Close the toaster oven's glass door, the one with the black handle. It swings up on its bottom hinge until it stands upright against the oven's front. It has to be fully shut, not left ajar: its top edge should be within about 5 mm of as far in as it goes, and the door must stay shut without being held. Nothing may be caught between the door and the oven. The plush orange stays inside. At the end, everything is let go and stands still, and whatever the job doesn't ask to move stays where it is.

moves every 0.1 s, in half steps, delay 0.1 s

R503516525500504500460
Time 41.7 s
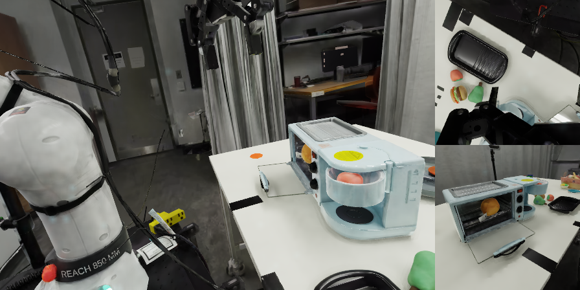C518 R508506341505599491433510574089e390453314

R505532553500508500460
R510556591500514497460
R513574618502518496460
R514592637502522496460
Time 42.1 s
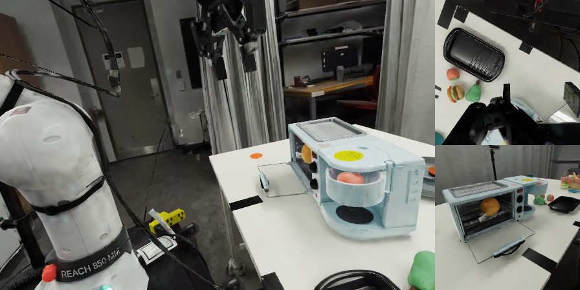C518 R509511349506599491436511576059e392451315

R513604643502524496460
R514612642503526493460
R516616641503528490467
R514622637506528488478
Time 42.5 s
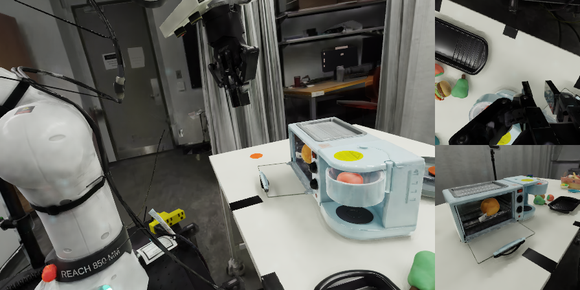C518 R511526370509599491445512583018e399446320

R513626633507528485488
R511632627508528484500
R510636622507528483500
R507638615509528481500
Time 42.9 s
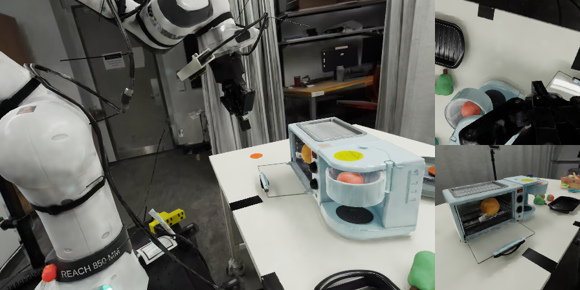C518 R513545390517598492457514589000e410440329

R511640605509526479500
R516636589510524476500
R517634579510524476500
R514626568511522478500
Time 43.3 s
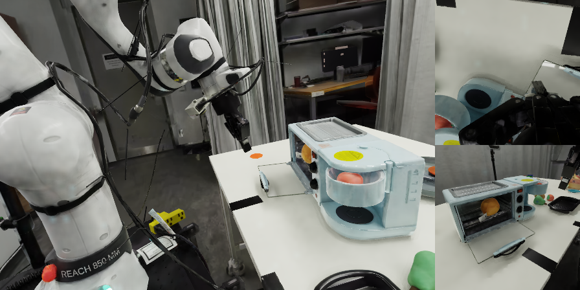C518 R513565406529596494470515594000e424437342

R510620566514520478500
R511606564516516481500
R513596564519516482500e674532529
R515584560518514485500e661536521
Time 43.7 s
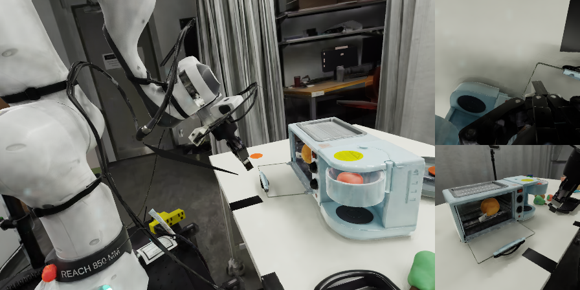C518 R514581412541591494479515597000e441438352

R515576553515514487500e643540519
R517558542512512489500
R514542534509508491500
R513522525504506492500
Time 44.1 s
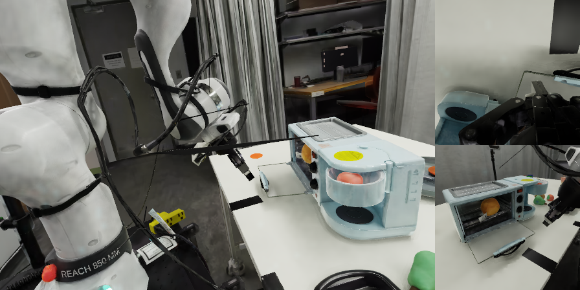C518 R514591417546589498485509598000e459442355

R510508517503504493500
R509500513501502494500
R510496510
R509494506
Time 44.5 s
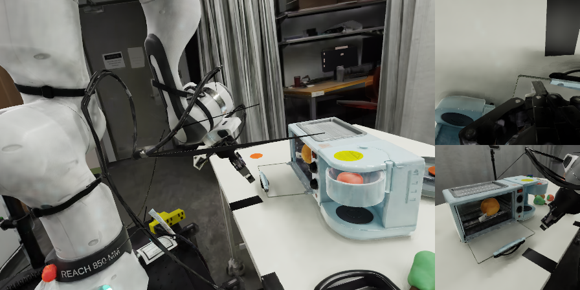C518 R514594419546589499487508599000e464444356

R509496506
R506496505
R502498503
hold
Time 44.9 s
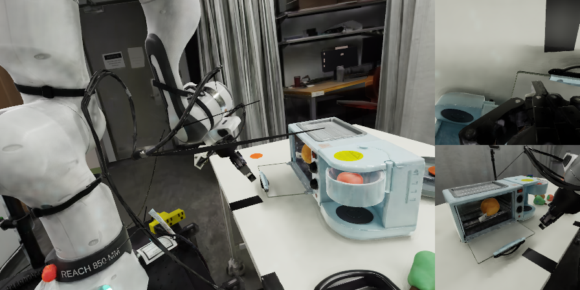C518 R515593420548588499488508599000e464444356

hold
hold
hold
R504522502499498496500
R508544504500498493500
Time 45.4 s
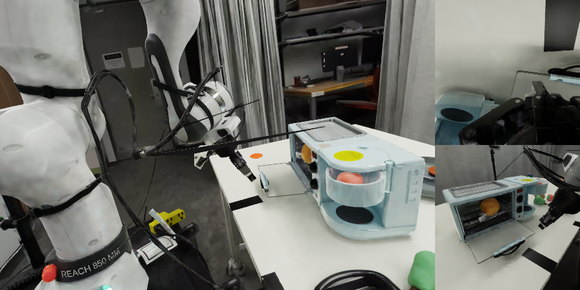C518 R516593420549587499488509599000e465445356

R511576505500500490500
R512600504500500490500
R517606503500502493500
R520606503499502496500
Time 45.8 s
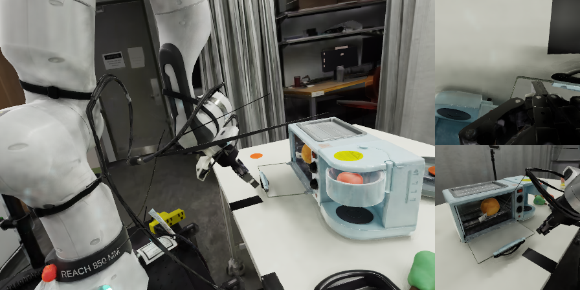C518 R518601420556583499487510599000e473450359

R527586503
R533568501
R536544499
R537526496
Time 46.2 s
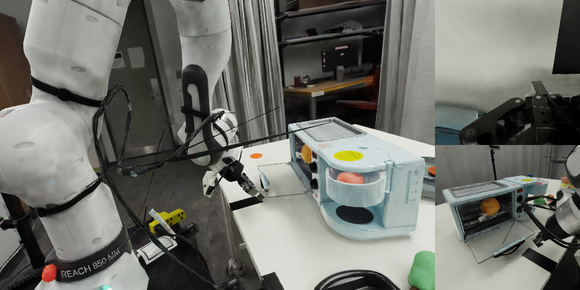C518 R522613421558581499488510599000e485459362

R527502496501502502500
R518482495
R513462494502504503500
R513444491502506503500
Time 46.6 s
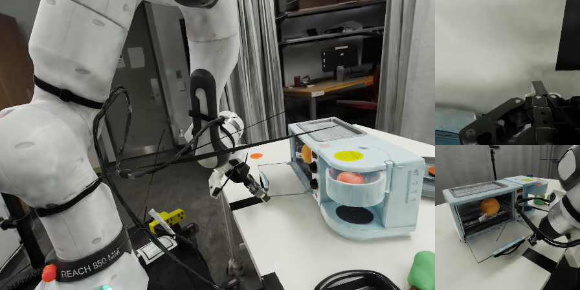C518 R526614422559581499489509599000e487461362

R519420489505508504500
R525402487505508504500
R533394481505508504500
R538392478503508505500
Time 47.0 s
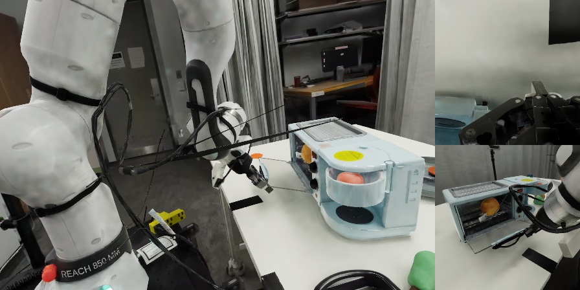C518 R530606424559581500494505600000e482457360

R546398475503508505500
R549404475503508505500
R551420479503508505500
R552432483503506505500
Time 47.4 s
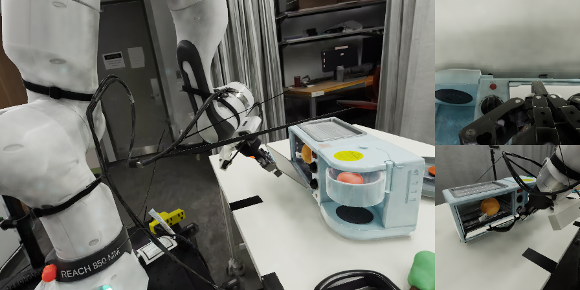C518 R538592422559581499500502600000e475450356

R545448488503504505500
R539460490502500506500
R530472491500498507500
R521480492500498507500
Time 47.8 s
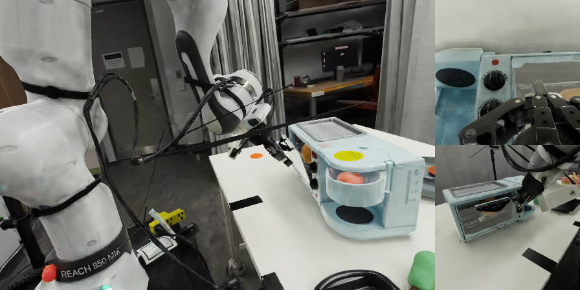C518 R546585421560580498503500600000e472448354

R511486492500496507500
R503490493500496507500
R497494492500496507500
R497494492500498507500
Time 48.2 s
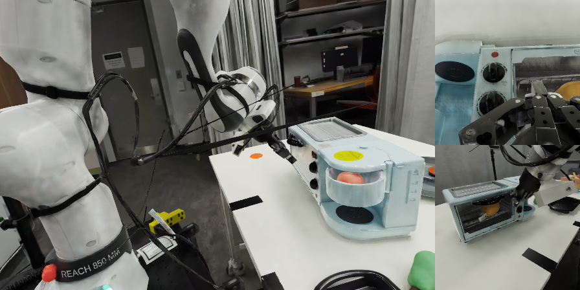C518 R549583421560580498503500600000e472448353

R497494492500498507500
R497494492500498507500
R499494491
R500494493
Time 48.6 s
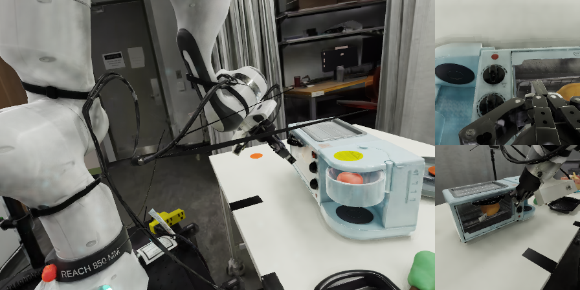C518 R549583421558582498503500600000e472448353

R498496494
R497498495
R495500496
R495500496
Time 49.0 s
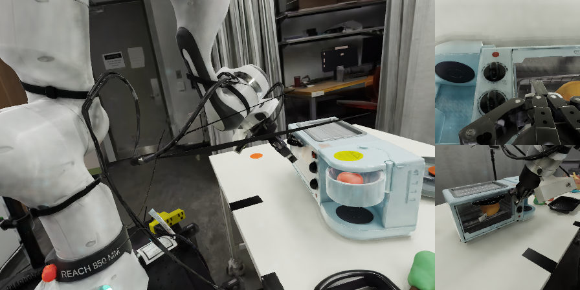C518 R549583421557582499502500600000e472447353

R495502496
hold
hold
hold
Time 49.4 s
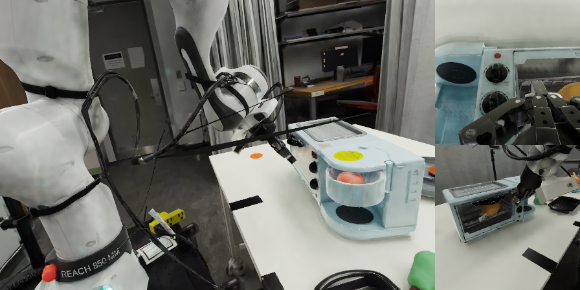C518 R548583420557582498502500600000e471447353

hold
hold
R482486503502500499540
R465472503502500499540
R445446502502500499540
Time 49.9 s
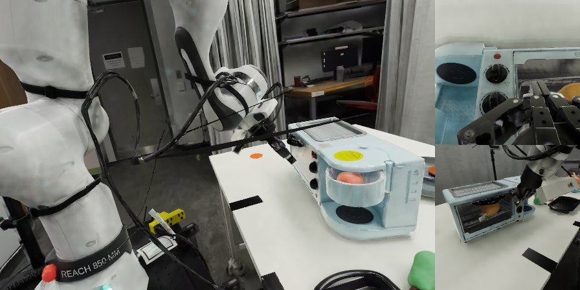C518 R548583420556583499502500600009e470446353

R432426501499500498540
R434416497497498495540
R442416494495498493540
R460442489495498493540
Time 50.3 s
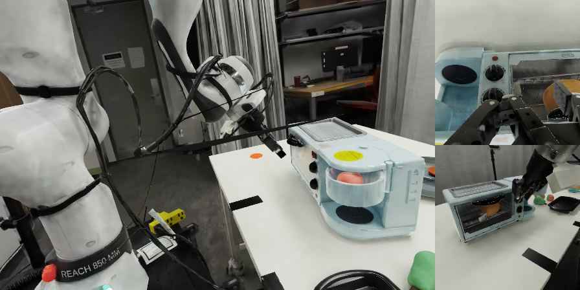C518 R539574422555583500503498600048e459442353

R478466489497498495536
R489488491496498498526
R492500496497500500516
R496504501498500501507
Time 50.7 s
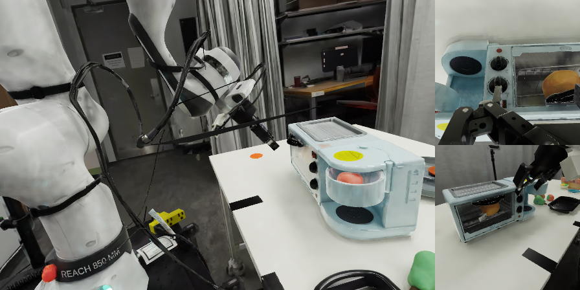C518 R536568420558582499502499600086e448439352

R497504502
R498502504
R498502504
R498502504
